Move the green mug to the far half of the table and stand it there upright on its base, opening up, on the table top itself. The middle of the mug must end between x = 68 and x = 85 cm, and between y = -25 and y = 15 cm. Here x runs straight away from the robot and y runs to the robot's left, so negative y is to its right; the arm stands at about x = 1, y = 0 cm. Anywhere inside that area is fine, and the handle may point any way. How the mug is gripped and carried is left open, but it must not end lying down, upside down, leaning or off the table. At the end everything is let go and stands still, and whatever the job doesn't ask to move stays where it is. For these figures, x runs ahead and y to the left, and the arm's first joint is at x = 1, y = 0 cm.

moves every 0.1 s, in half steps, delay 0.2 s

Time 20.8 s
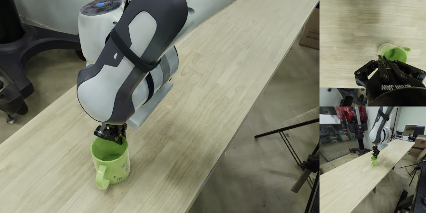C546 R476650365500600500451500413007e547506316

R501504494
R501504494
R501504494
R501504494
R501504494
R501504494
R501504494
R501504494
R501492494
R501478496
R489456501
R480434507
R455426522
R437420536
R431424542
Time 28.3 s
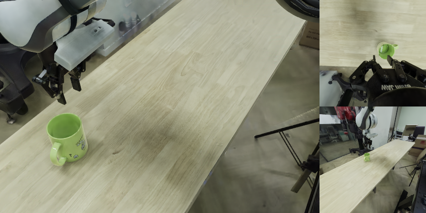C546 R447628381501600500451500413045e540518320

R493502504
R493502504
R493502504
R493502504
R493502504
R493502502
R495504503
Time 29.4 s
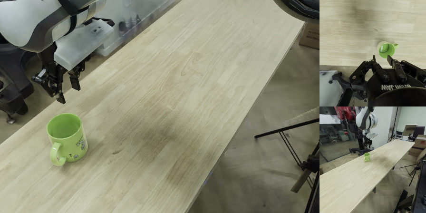C546 R447628382501600500451500413045e540519320

hold
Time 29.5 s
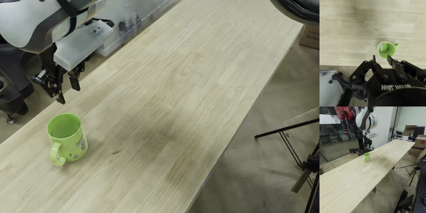C546 R446628382501600500451500413045e540519320

done
